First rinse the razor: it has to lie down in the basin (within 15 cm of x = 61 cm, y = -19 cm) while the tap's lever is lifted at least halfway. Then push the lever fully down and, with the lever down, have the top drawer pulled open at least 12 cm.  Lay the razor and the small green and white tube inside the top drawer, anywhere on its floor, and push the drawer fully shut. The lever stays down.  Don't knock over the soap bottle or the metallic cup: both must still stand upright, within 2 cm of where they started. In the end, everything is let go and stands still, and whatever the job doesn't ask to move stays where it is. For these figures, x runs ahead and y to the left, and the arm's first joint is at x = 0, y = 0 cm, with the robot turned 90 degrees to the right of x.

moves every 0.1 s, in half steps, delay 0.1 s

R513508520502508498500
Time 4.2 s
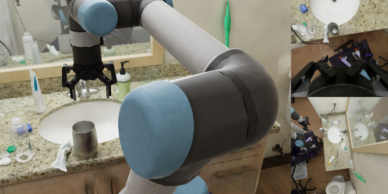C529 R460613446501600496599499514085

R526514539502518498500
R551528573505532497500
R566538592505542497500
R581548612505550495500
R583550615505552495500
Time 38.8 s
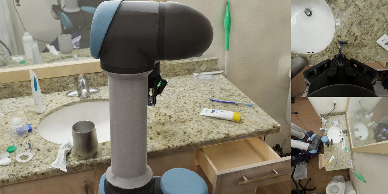C529 R506656514504599489597499524012

R644506461496498499490
R644508463496498499490
R642508460496498499490
R642508460496498497490
R642508460496498497490
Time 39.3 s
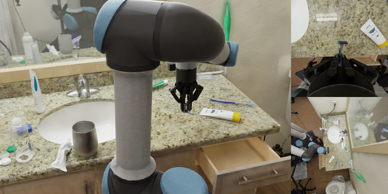C529 R539658505504599485597499526012

R644508463
R644508461496498499490
R644512461
R644512461494498499490
R644512463
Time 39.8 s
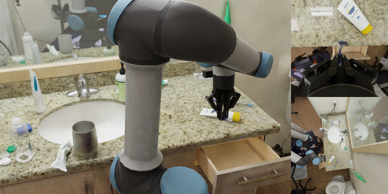C529 R571661496505598482596500527012

R638522464494498499490
R631534467
R599560476
R572580483498498498490
R534596493
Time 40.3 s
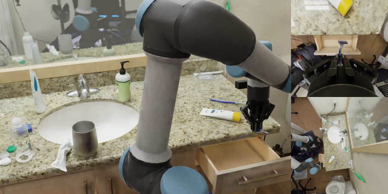C529 R598667489506598479596500528012

R517596497
R504594501
R502592502
R496572522
R490554539
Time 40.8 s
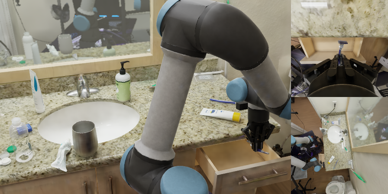C529 R602689488507597478596500529012

R488544547510500504490
R489548543521500505490
R493550531537500510490
R495552519543500511490
R498554512544500513490
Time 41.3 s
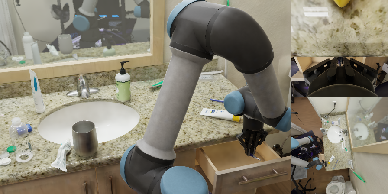C529 R599703497502600493596500528012

R498554510544500513490
R499552508533500509490
R499548504521500505490
R502530502508500501490
R502512500
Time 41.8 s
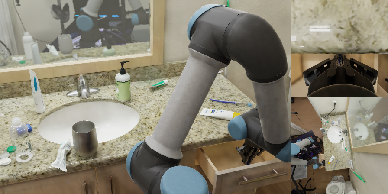C529 R599714499495598519596500528012

R502500500500500500524
R500500500500500500524
R502498500500500500524
R502498500500500500515
hold
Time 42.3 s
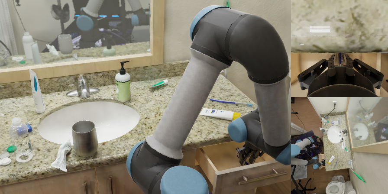C529 R599715499494598520596500528034

hold
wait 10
R501478496
R501456492
R504416486
R503394482
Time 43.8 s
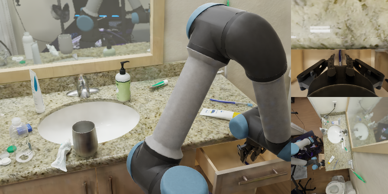C529 R599711498494598520596500528036

R503370484
R502362490
R488362510500506500500
R475366526500510500500
R445402562500522500500
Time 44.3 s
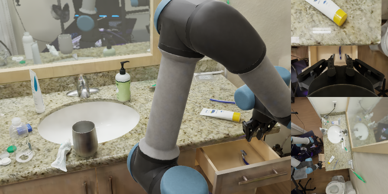C529 R599680497495598520596500526036

R425432585500530500500
R408466607500538500500
R407472609500538500500
R405480610500540500508
R405482608500540500508
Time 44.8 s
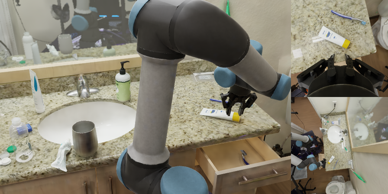C529 R581666517500598521600500501036

R405484608500538500507
R405484608500538500500
R403484608500538500500
R403484608500538500500
R403486608500538502500
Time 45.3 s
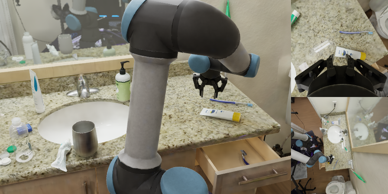C529 R560661542507598520595500470044

R405486608498538502500
R406488606498540502500
R403486608498538500500
R402490608500538500500
R402492608500536500500
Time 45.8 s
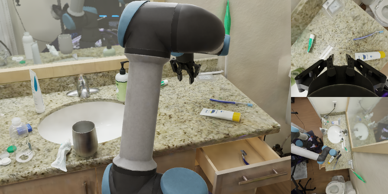C529 R541656564512598518583500445044

R404506606500530500500
R403516608498524500500
R409532599498516502500
R417538590498510502500
R439538565
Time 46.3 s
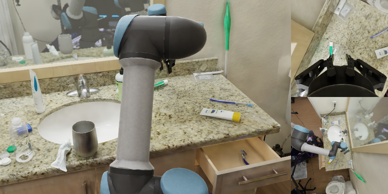C529 R518656591515598515568500427044

R454532547
R476524520
R487516508
R496512499
R496510499
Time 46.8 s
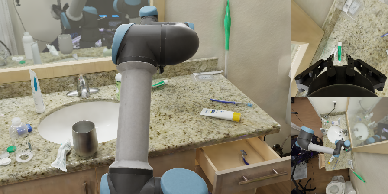C529 R511660599515598515568501426044

R496510499
R496512499
R498508500
R498506500
hold
hold
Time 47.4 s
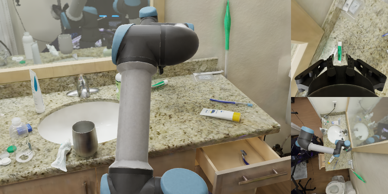C529 R511661599515598514568500426044

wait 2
R502520502
R503538505
R507562507
R509574508
R511574508
R511562508
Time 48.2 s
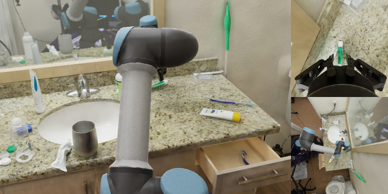C529 R511672600515598514568500426044

R511544506
R512536504
R508520501500498500460
R506508501500498500460
R504500501500498500460
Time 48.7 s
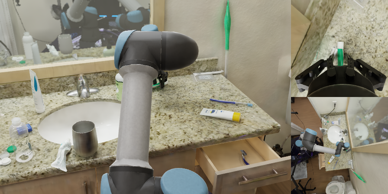C529 R513681601515598514568500427035

R504500501500500500472
R504500501500500500479
R504500501500500500479
R502500500500500500479
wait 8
R497476491
R497454483
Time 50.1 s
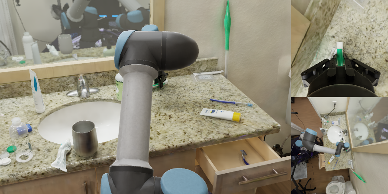C529 R513681601515598514568500427020

R509422459498496500490
R524404441496492501490
R560414419493482503490
R589436411491474503490
R607458400489468502490
